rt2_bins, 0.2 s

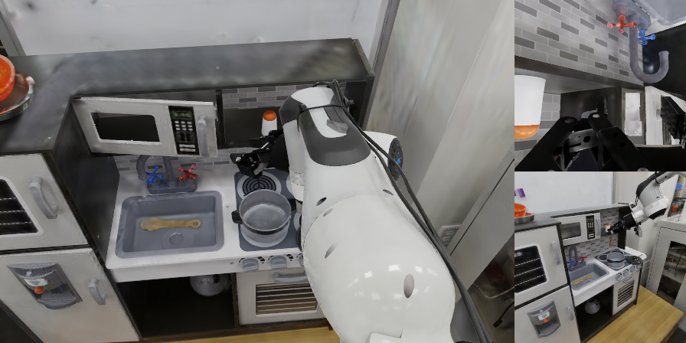R 763 -89 237, 66 58 -48, -66 75 -1, 56. Camera 142 0 858, 66 -13 -74, -18 -98 0

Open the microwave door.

0 140 129 151 147 109 124 95
